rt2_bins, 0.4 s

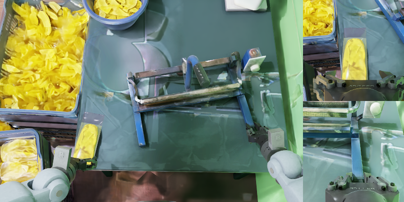R 439 -378 26, 65 9 -75, 15 -99 1, 27. L 321 263 94, 44 -8 -89, -19 -98 0, 102. Camera 115 14 1306, 32 -1 -95, -2 -100 0

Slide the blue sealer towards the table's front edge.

0 107 139 129 127 126 117 255 128 128 128 128 128 128 0
